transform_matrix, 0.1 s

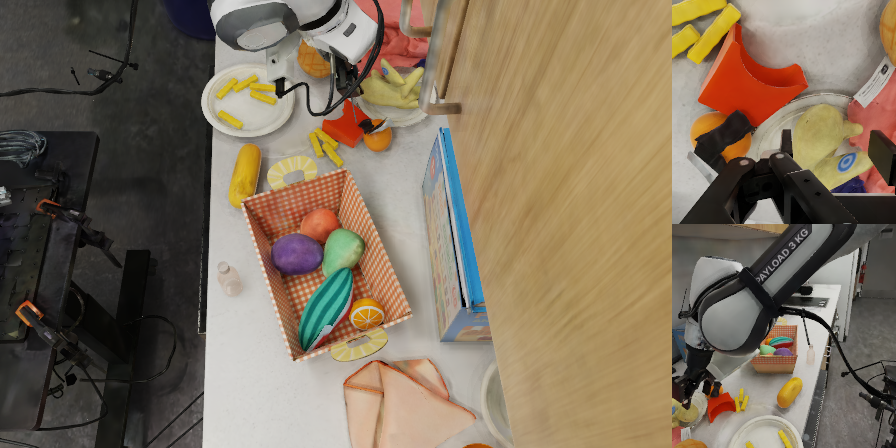R 718 264 91, 29 23 -93, -2 97 23, 59. Camera 662 -425 848, 1 46 -89, 100 -3 0
matrix: -0.958 -0.024 0.286 0.718 0.044 0.973 0.227 0.264 -0.284 0.230 -0.931 0.091; gripper: 0.059

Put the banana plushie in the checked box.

matrix: -0.949 -0.003 0.316 0.737 0.070 0.973 0.220 0.273 -0.308 0.231 -0.923 0.059
